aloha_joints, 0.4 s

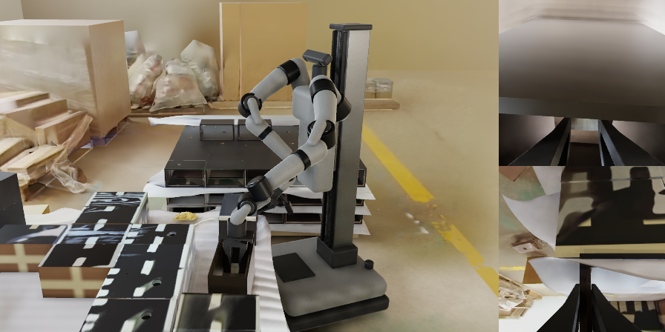R joints -68 -18 -132 -102 -31 77 -64, 258 50 39, 56 -23 -80, 38 93 0, 9. L joints -47 52 -47 -54 -33 -31 -58, 478 450 84, 7 5 -100, -92 39 -5, 23. Camera 852 1648 851, -31 -89 -34, -94 33 0
[-0.824, 0.906, -0.816, -0.945, -0.571, -0.547, -1.016, 0.26, -1.184, -0.317, -2.307, -1.784, -0.538, 1.352, -1.110, 0.11]

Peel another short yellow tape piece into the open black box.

[-0.817, 0.901, -0.813, -0.940, -0.576, -0.554, -1.008, 0.22, -1.184, -0.317, -2.307, -1.784, -0.538, 1.352, -1.110, 0.00]
